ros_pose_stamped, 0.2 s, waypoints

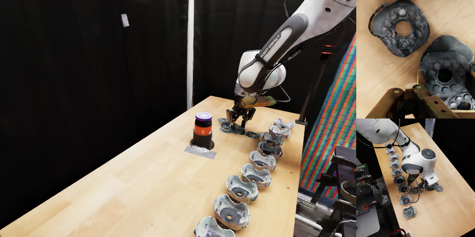R 584 -99 23, 2 0 -100, 59 81 1, 53. Camera 338 646 442, 57 -68 -46, -77 -64 0
pose: {position: {x: 0.5837, y: -0.0993, z: 0.0231}, orientation: {x: 0.308, y: 0.951, z: 0.002, w: 0.010}}
gripper: {position: 0.0525}

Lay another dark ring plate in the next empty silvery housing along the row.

pose: {position: {x: 0.5571, y: -0.1078, z: 0.0733}, orientation: {x: 0.209, y: 0.978, z: 0.000, w: 0.002}}
gripper: {position: 0.0395}
